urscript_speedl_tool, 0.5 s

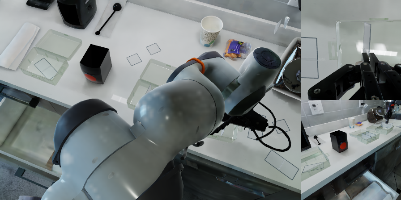R 263 872 377, -3 100 -1, -96 -2 26, 5. Camera 962, 0 89 45, 100 0 0

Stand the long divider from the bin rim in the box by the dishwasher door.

speedl(in_tool([0.000, 0.001, 0.016, 0.00, 0.00, 0.00]), a=5)
rq_move(255)
